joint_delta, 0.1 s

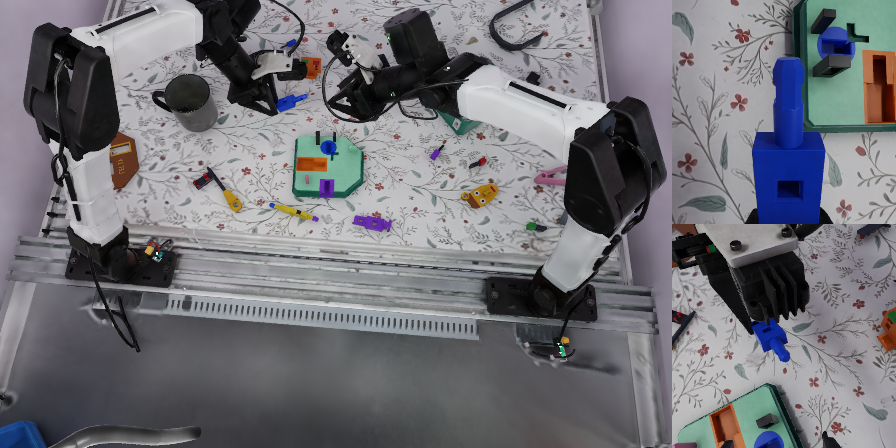R joints 43 108 79 -14 -26 -8, 317 6 158, 18 77 -61, 91 -36 -19, 42. L joints -26 118 92 -59 30 57, 330 141 85, -15 -48 -87, -98 -3 19, 23. Camera -154 -21 854, 31 2 -95, 8 -100 1

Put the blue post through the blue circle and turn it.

R459531548491363414501 L519508527495604552477
